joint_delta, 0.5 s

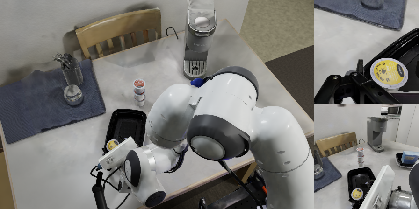R joints 28 34 12 -131 -141 124 -25, 527 316 59, 90 10 -43, 17 -98 12, 74. Camera -49 413 1159, 50 -25 -83, -45 -89 0

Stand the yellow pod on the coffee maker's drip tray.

R509500494500500498503501
